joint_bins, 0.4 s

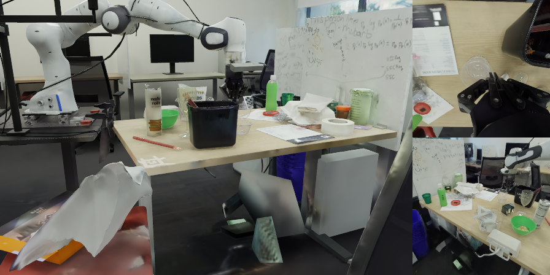R joints -19 66 2 -47 -2 112 -126, 760 -237 136, 0 0 -100, -95 -30 0, 7. Camera 451 -1581 382, 14 95 -27, 99 -14 0

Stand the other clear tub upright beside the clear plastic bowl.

128 128 128 128 128 128 128 17
